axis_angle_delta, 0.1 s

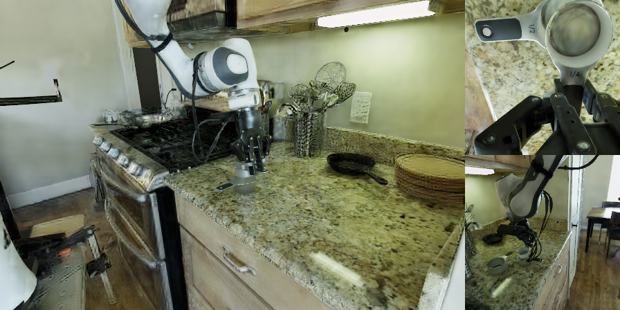R 587 54 82, 1 -27 -96, 99 12 -2, 26. Camera 218 -497 365, 44 83 -34, 88 -48 -3

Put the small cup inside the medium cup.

position: 0.0 0.0 -0.7; rotation: 0.57 -0.82 -0.03 1.3; gripper: 0.0
